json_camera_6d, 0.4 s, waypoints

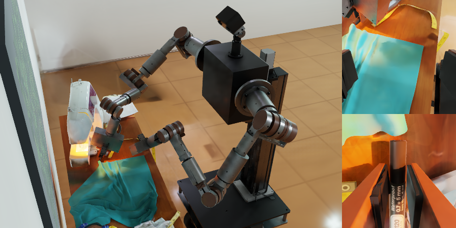R -349 203 1942, -37 75 55, -93 -31 -21, 14. L -142 156 1784, -39 24 89, 84 -31 45, 72. Base. Camera 1297, 0 -83 -56
{"right": {"position": [-0.349, 0.203, 1.942], "rotation": [-0.013, 0.586, -0.810, -0.927, -0.311, -0.210], "gripper": 0.014}, "left": {"position": [-0.142, 0.156, 1.784], "rotation": [-0.389, -0.918, 0.081, 0.836, -0.314, 0.450], "gripper": 0.072}, "base": [0.000, 0.000, 0.000]}

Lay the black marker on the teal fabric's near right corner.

{"right": {"position": [-0.333, 0.189, 1.934], "rotation": [-0.013, 0.583, -0.813, -0.927, -0.312, -0.209], "gripper": 0.000}, "left": {"position": [-0.142, 0.156, 1.784], "rotation": [-0.389, -0.918, 0.081, 0.836, -0.314, 0.451], "gripper": 0.072}, "base": [0.000, 0.000, 0.000]}
